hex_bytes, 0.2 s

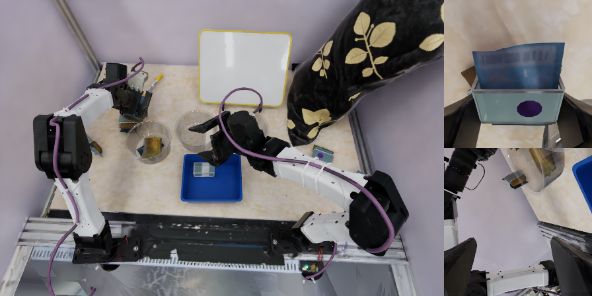R -71 653 388, -68 51 52, 24 83 -51, 84. L -333 791 607, 8 83 55, 94 12 -32, 74. Camera 864, 0 87 49, 100 0 0

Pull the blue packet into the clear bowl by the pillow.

80080080080080080009D88B8A87947DF94A9199DF
